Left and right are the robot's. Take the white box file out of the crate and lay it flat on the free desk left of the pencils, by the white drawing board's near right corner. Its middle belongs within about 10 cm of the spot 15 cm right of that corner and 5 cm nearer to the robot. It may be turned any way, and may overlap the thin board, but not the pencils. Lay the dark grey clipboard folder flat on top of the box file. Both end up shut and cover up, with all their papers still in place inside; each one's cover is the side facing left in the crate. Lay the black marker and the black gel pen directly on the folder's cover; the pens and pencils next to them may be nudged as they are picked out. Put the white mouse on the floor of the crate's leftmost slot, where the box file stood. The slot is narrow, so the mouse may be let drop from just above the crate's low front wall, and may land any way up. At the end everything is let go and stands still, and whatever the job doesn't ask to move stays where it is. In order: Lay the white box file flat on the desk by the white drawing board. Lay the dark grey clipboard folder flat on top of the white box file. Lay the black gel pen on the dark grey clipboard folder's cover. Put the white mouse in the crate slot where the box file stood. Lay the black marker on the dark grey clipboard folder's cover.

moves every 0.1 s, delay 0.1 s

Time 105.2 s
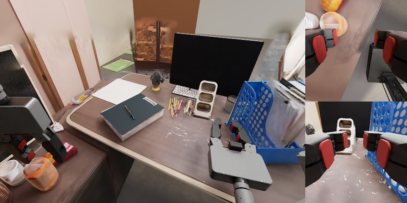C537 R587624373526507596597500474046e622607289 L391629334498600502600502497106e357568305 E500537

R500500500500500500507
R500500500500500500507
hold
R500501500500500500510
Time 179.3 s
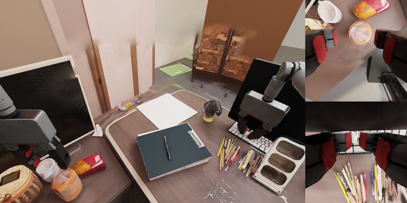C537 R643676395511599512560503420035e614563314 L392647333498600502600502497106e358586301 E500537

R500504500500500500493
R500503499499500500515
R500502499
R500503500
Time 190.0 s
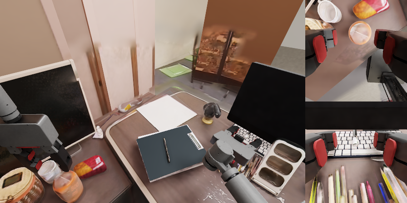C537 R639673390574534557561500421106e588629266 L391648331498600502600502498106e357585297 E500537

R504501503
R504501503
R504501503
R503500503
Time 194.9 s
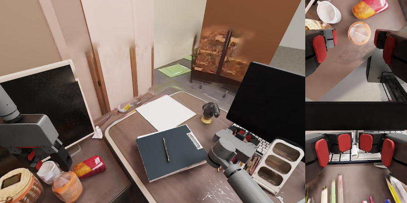C537 R643675395574534558562501421002e590629268 L391648331498600502600502498106e357585297 E500537

R484493488497499502498
R483493486496499504498
R481493484496500505498
R479493483495500506498
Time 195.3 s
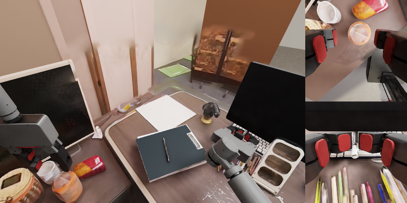C537 R637670391572539558562501422002e589629265 L391648331498600502600502498106e357585297 E500537

R476492480496500505498
R473493477497500504498
R467492475498498502498
R463490475499496501498
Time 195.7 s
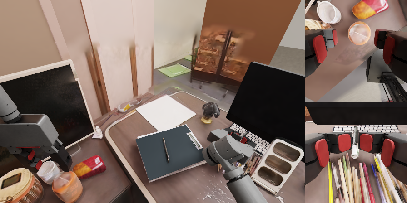C537 R626668382569547556563501422002e584630262 L391648331498600502600502498106e357585297 E500537

R456483477500489501498
R452475481501484500498e515510473
R449473483501481499498e523510474
R449474483501479499498
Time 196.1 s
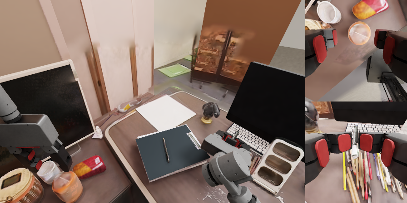C537 R606659374557546567576502434002e587633254 L391648331498600502600502498106e357585297 E500537

R446475484502477499498
R446479484502477499498
R447484485503476499498e576415646
R458485483503476495498e535394629
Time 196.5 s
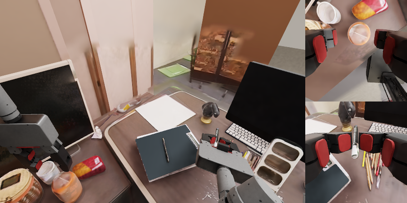C537 R579651367530545584593506463002e605626267 L391648331498600502600502498106e357585297 E500537

R457490483503476494498e497400590
R450493487504476496498
R440498485503475498498
R440498485503474498498e454434526
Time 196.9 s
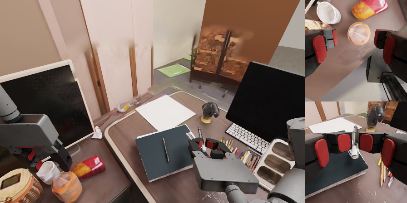C537 R558648361501540591600502498002e607591303 L391648331498600502600502498106e357585297 E500537

R448502487502478499498e469457514
R458508489502482499498
R476516494501490500498
R493522498
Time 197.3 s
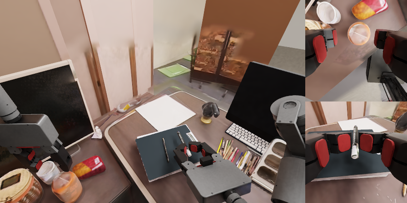C537 R538650356475537589596500526002e597577309 L391648331498600502600502498106e357585297 E500537

R499517499e505517496
R499511499e506513497
R500504500
hold
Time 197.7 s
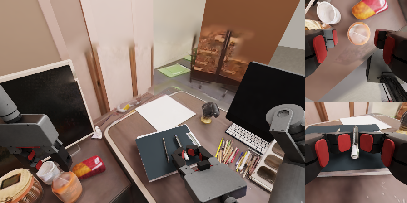C537 R537655356474537589596501528002e598581308 L391648331498600502600502498106e357585297 E500537

hold
hold
R500503500
R500505500
R500504499500500500514
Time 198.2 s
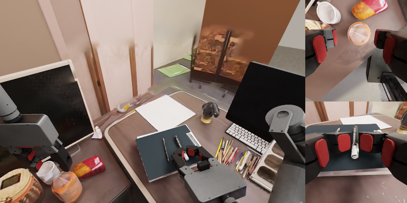C537 R537656356474537589596501528002e598582307 L391648331498600502600502498106e357585297 E500537

R500501498500500500506
R500499498500500500510
R501499498500500500509
R501499498500500500516
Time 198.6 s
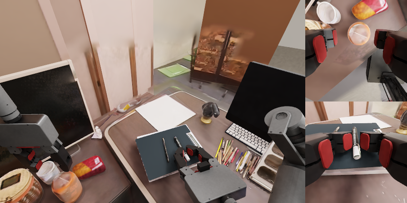C537 R538657356474537589596500527013e598583307 L391648331498600502600502498106e357585297 E500537

R500499498
R500498498500500500509
R501497498500500500522
R501494497500500500510
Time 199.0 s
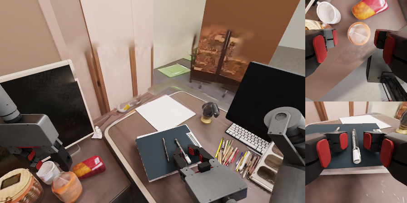C537 R538656355474537589596500528028e598583307 L391648331498600502600502498106e356585297 E500537

R501491497500500500516
R501488497500500500518
R502486497500500500519
R502486497e481482503
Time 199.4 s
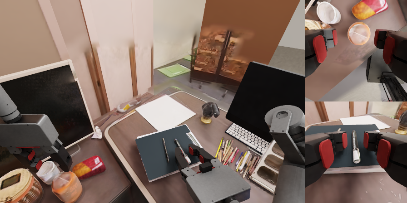C537 R538653353474538589596501528051e596580307 L391648331498600502600502498106e356585297 E500537

R502486497500500500511e454465503
R501484497
R500488498
R503489500502500499537e474488494
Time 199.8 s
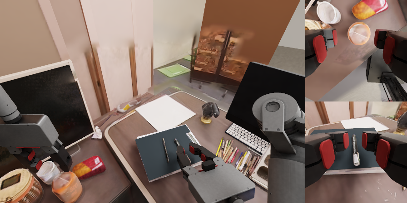C537 R538648352474537589596501528054e580568308 L391649331498600502600502498106e356585297 E500537

R506487501503500500520
R507487500502500501506
R507486500502500501500
R507486500502500501500
